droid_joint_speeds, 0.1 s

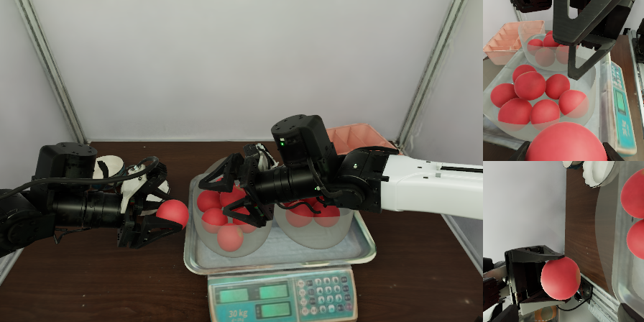R joints 59 94 77 -11 -17 73, 219 52 259, 20 88 -44, 5 -45 -89, 79. L joints -37 58 44 -15 32 21, 206 134 229, 27 -87 -41, -96 -27 -6, 56. Camera -162 14 657, 77 -1 -64, -1 -100 0

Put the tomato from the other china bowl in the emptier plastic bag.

[0.07, 0.32, 0.22, 0.06, 0.05, 0.01, 0.16, 0.01, 0.00, 0.01, 0.05, 0.01, -0.01, 0.43]
